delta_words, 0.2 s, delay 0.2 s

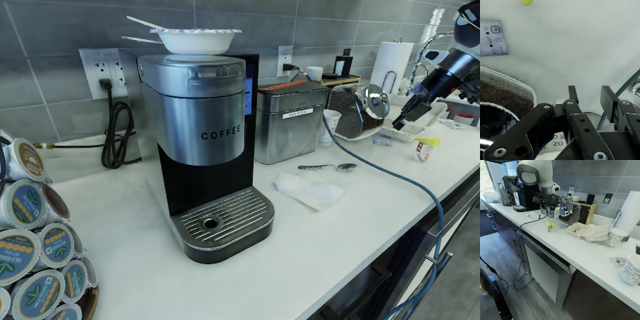R 492 246 680, -42 89 17, -43 -3 -90, 32. Camera 367, 1 49 87, 100 -1 0

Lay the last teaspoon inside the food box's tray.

R left 61 up 9 near 22 tipaway 2 ccw 8 tipleft 2 close 1
